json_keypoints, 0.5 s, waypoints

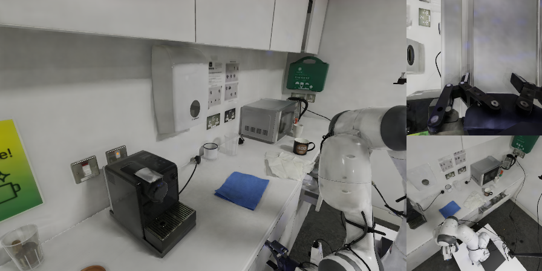R 396 222 -97, 90 -32 -29, -31 0 -95, 88. Camera 226 789 590, 61 -71 -36, -76 -65 0
{"arm": {"points": [287.6, 260.6, -62.0, 412.4, 222.4, -45.8, 379.1, 221.9, -148.1]}}

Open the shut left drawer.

{"arm": {"points": [303.2, 261.9, -69.0, 429.0, 223.7, -65.3, 385.5, 222.5, -163.7]}}
